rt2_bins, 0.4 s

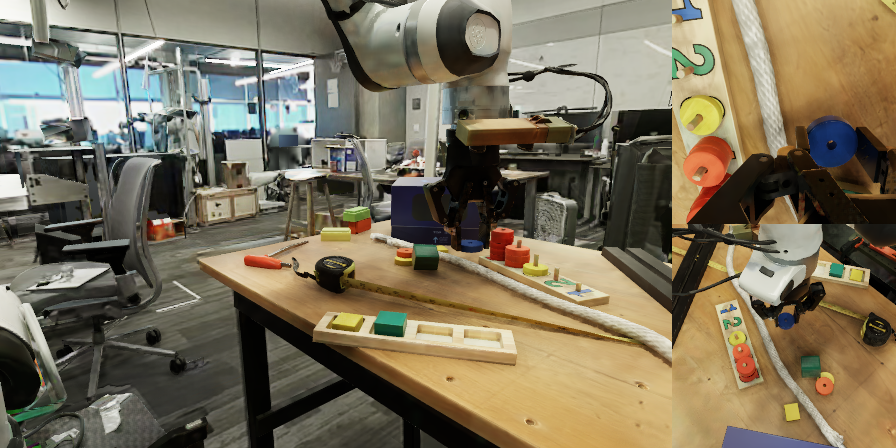R 605 41 70, 3 -1 -100, -86 50 -3, 36. Camera 63 -305 233, 62 75 -21, 77 -64 -2

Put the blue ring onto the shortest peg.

0 163 60 123 128 128 142 254
